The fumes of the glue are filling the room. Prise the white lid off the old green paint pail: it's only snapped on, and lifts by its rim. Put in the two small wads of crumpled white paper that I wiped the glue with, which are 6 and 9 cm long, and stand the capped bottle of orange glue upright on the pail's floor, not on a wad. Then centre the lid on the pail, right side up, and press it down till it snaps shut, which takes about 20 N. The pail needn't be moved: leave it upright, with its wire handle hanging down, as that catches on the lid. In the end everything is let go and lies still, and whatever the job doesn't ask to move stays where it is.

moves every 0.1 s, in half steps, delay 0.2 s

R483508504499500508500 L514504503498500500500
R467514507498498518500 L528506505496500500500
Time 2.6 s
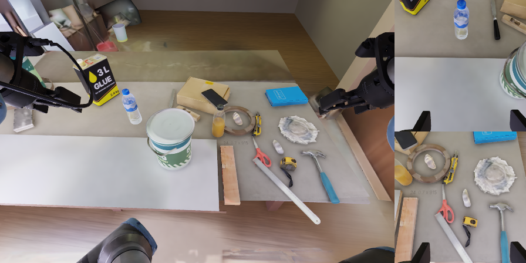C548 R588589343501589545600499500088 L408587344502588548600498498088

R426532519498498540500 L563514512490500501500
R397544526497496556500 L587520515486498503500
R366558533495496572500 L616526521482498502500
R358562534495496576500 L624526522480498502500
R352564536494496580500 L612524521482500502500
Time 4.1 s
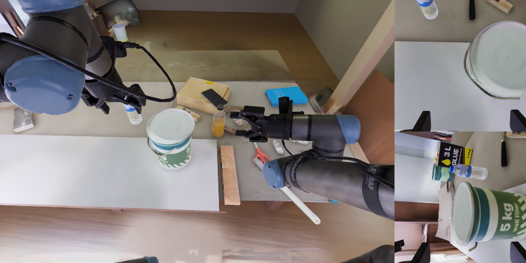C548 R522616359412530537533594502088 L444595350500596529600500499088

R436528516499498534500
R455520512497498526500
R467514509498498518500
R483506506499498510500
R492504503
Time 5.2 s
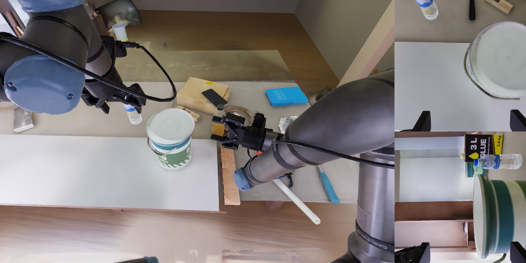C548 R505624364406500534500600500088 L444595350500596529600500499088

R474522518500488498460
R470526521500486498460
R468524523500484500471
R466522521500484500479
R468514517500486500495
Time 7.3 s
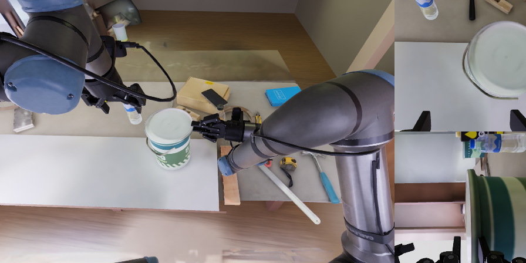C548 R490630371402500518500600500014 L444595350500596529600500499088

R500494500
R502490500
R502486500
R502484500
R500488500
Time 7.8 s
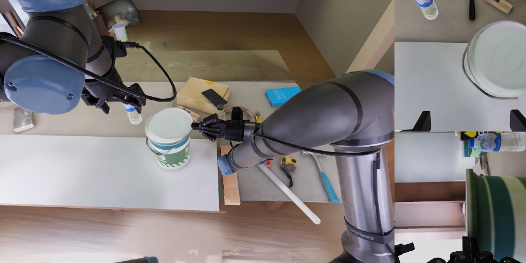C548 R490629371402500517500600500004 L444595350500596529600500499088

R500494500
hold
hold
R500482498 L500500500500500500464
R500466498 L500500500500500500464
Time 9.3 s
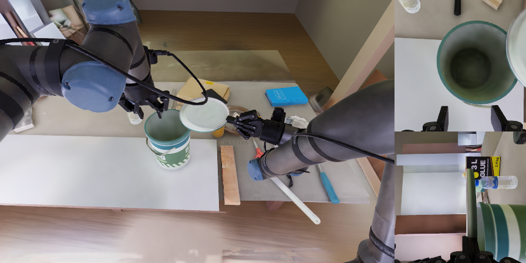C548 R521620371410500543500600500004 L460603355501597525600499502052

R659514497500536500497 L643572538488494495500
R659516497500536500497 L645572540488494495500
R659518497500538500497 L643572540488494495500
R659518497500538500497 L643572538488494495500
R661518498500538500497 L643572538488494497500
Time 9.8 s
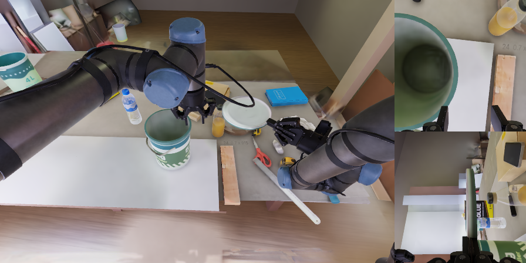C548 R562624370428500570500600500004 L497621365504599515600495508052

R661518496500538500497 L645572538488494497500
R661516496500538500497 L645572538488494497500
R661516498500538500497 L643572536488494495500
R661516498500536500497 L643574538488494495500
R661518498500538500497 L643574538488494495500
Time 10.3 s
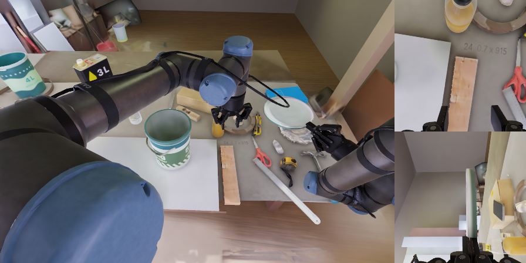C548 R599627369453500588500600500004 L530637374506600506599493513052

R659518496500536500497 L643574538488494495500
R657518495500538500497 L643574536488494495500
R637516495498532500497 L641574536486494497500
R617514497498528500497 L641574536486494497500
R578510500500518500497 L621564532488494497500
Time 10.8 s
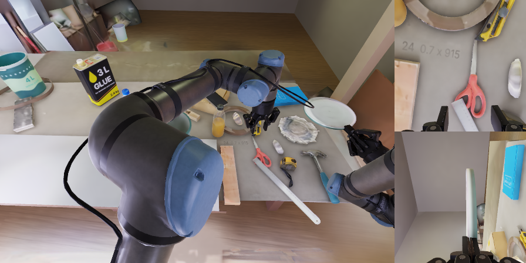C548 R632631369477500597500600500004 L559652382510599499598490518052

R552506499500512500497 L606556526492494497500
R522504498 L571538517494496497500
R510502499 L549528511
L518514504
L508508501
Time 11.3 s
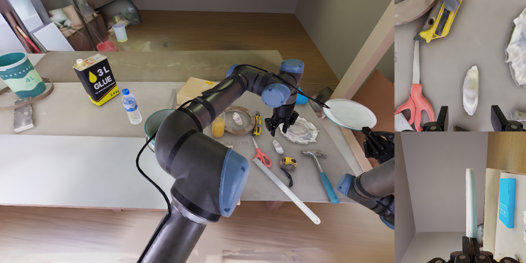C548 R650632368492500600500600500004 L587665389513599492597489524052

hold
hold
hold
L504516496492500497500
L509532491484498494500
L514558485475498491500
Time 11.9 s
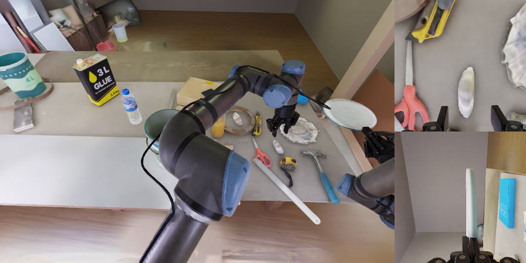C548 R650632368492500600500600500004 L589667390513599491597489524052

L516570483469498491500
L511572489477498494500
L505566494488498497500
L498550498
L498538500
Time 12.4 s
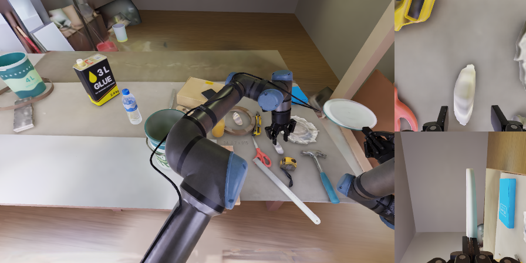C548 R650632368492500600500600500004 L592679387519595474595488527052

L498520500
L498510500
L498504500
hold
hold
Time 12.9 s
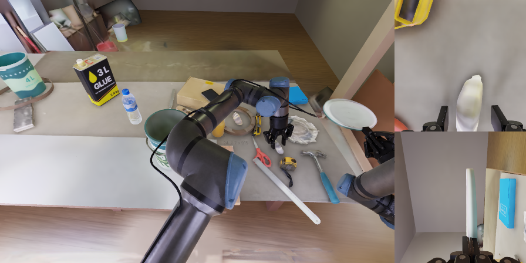C548 R650632368492500600500600500004 L592685386519594473595488528052

L500502500500500500460
L500502500500500500460
L500502500500500500460
L498502500500500500466
L498502500500500500483
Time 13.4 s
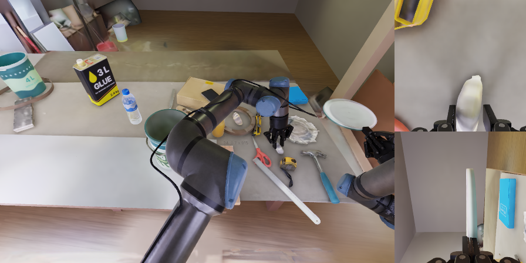C548 R650632368492500600500600500004 L592685387520594474595488528026

L500500500500500500484
L500496500500500500484
L500496500500500500484
hold
hold
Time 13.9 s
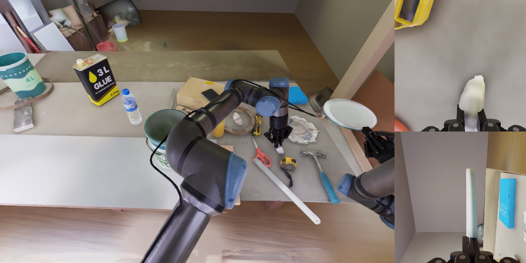C548 R650632368492500600500600500004 L592685387520594473595488528016

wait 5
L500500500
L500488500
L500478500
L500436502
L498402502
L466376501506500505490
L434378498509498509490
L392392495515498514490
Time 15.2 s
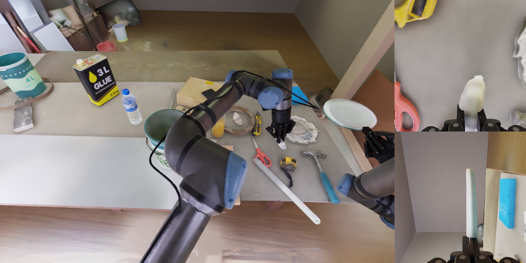C548 R650632368492500600500600500004 L591673386519594473595488528016

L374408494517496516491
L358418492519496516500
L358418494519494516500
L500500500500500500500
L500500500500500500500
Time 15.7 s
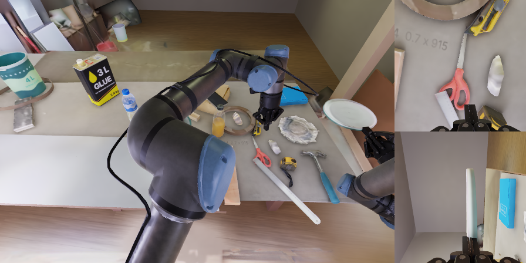C548 R650632368492500600500600500003 L568652385510598484596495529000

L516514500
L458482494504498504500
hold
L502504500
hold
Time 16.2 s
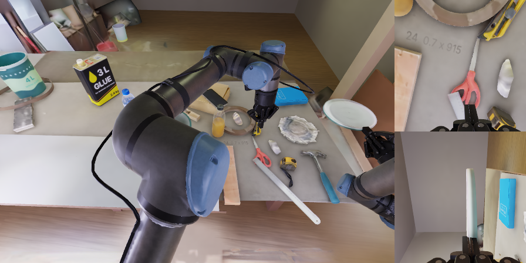C548 R650632368492500600500600500003 L561648385508599487595496530000

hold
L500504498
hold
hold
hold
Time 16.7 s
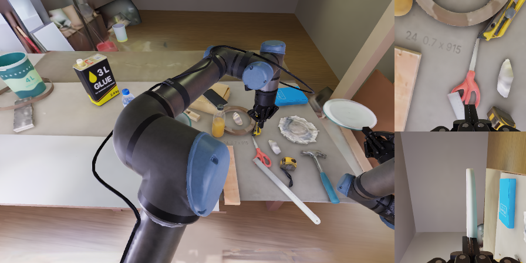C548 R650632368492500600500600500003 L562648385508599487595496530000

hold
L516510502500502500540
L530522503498504498540
L568550507496508496540
L594572507494510495537
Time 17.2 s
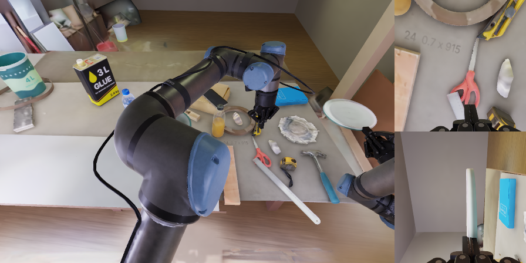C548 R650632368492500600500600500003 L563650385508599486596496529008

L606580508494512495524
L596574505494510495511
L566552504496508496500
L546538502498506498500
L518516502
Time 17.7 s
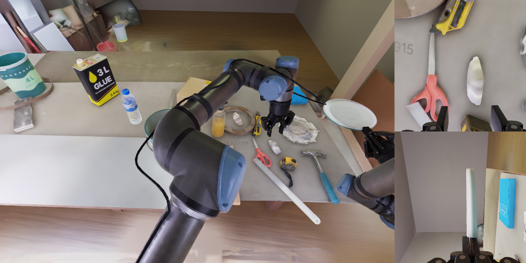C548 R650632368492500600500600500003 L583664387511598482597494522052

L508508501
hold
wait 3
L498514500
L498530498498500500500
L498554496496502500500
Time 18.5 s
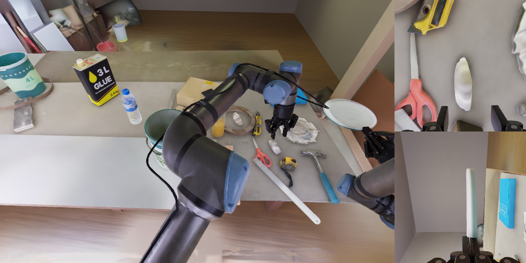C548 R650632368492500600500600500003 L587668387511598481598493520052

L500566496
L498574496
L498564498498502500500
L500546500
L500536500
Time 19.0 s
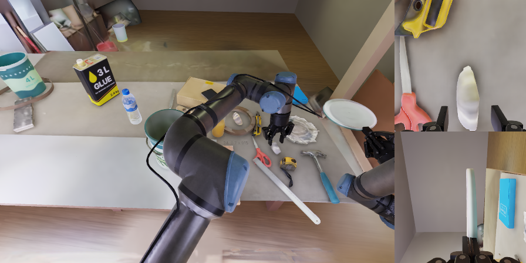C548 R650632368492500600500600500003 L587680386511597480598493519052

L500520500
L500510500
L500504500
L500504500
hold
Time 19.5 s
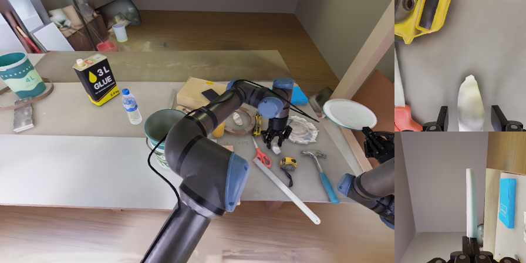C548 R650632368492500600500600500003 L587686386511597479598493518052

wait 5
L500500500500500500460
L500500500500500500460
L500500500500500500460
L500500500500500500466
L500500500500500500480
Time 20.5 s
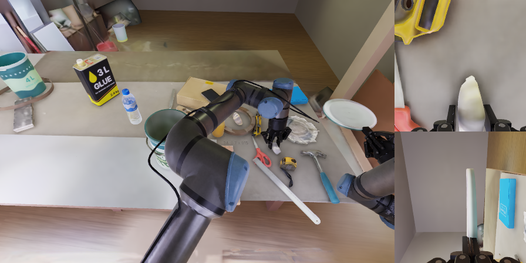C548 R650632368492500600500600500003 L587686386511597479598493518027

L500500500500500500480
L500500500500500500480
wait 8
L500484500
L500468500
L496432500
L494402501
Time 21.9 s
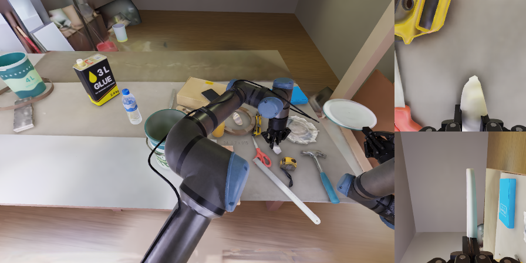C548 R650632368492500600500600500003 L587685386510597479598494518021

L462386500506498503490
L430390497511496507490
L388400495515494512490
L372408493517492514490
L362414495519492514490
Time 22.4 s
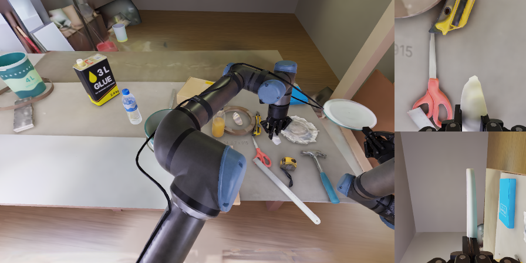C548 R650632368492500600500600500003 L578665386508598482598496520021

L362414493519492514490
L362414493519494514490
L360414492517494514490
L362414493519494514490
L362416495519494514490
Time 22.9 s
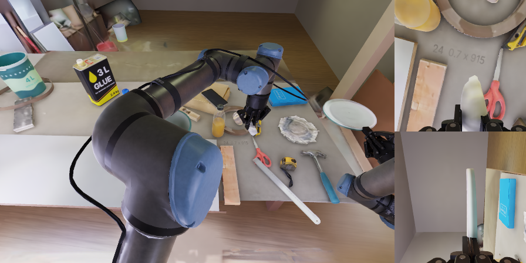C548 R650632368492500600500600500003 L547647384497600496597504525021

L362418493519494514490
L358420492517492514490
L354428492517492514490
L352434492519492516490
L348446491519494516490
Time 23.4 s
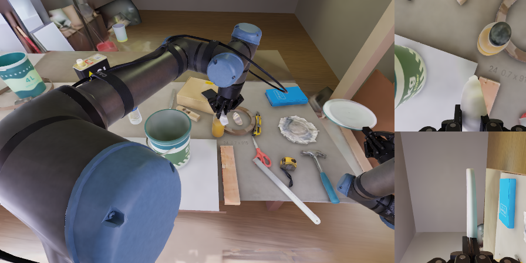C548 R650632368492500600500600500003 L518630383487599508595510531021

L346452489519494516490
L346464491519494514490
L348470491519494514490
L366478491515494512490
L386480491513494509490
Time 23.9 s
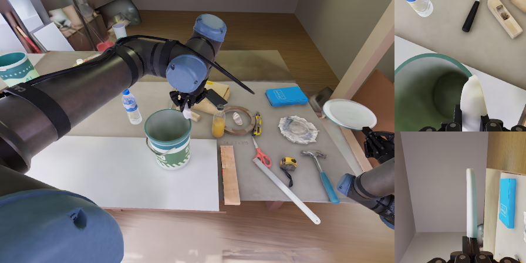C548 R650632368492500600500600500003 L480618381473594522591517538021

L424484495507496507490
L448488497506498505490
L478494498
L490496497
hold
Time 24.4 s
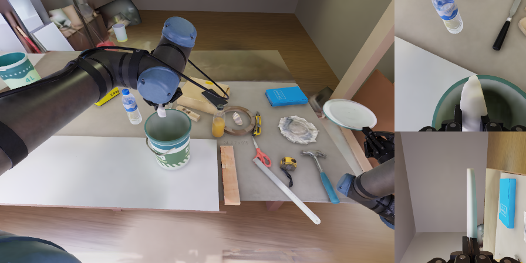C548 R650632368492500600500600500003 L460615380467590528588519543021

hold
hold
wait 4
L498516498
L498534498
L498570500
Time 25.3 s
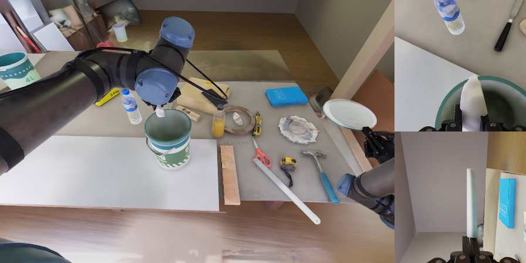C548 R650632368492500600500600500003 L459615380467590528588519543020

L498596502
L498618502
L498620502
L500620502
L500620500
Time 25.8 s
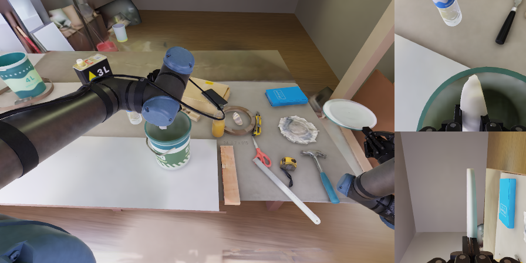C548 R650632368492500600500600500003 L459634379467590528588519543020

L500614500
L498608500
L500586500
L500566500
L500546500
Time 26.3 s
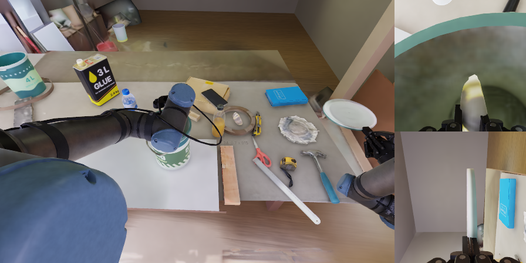C548 R650632368492500600500600500003 L459657379467590528588519543020

L500538500
L500522500
L500510502
hold
hold
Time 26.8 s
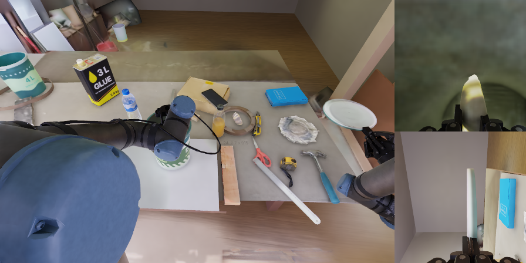C548 R650632368492500600500600500003 L459668379467590528588519543020

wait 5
L500500500500500500518
L500500500500500500518
L500500500500500500518
L500498500500500500510
L500486500
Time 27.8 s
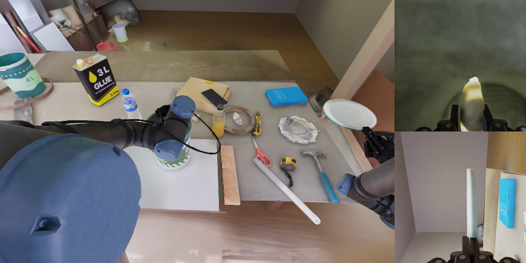C548 R650632368492500600500600500003 L459668379467590528588519543033

L500472500
L500430500
L500398500
L500362500
L500350500
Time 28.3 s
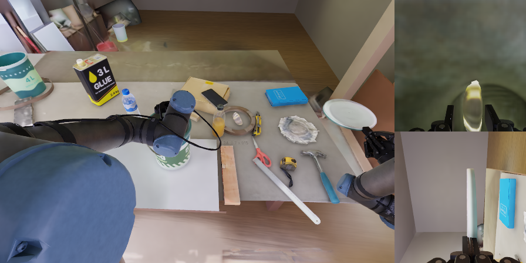C548 R650632368492500600500600500004 L459661379467590528588520543038

L500342500
L502344500
L519370508
L536392518500500498500
L573446539498498496500
